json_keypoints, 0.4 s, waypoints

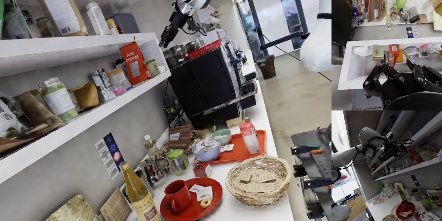R 613 -318 621, 82 5 -57, -1 100 7, 65. Camera 253 757 551, 39 -90 -20, -88 -30 -37
{"arm": {"points": [515.0, -323.3, 689.8, 613.8, -360.1, 618.5, 613.2, -275.7, 624.3]}}

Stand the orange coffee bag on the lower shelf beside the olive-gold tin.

{"arm": {"points": [517.1, -320.8, 694.6, 617.8, -353.9, 624.3, 614.4, -269.8, 630.5]}}
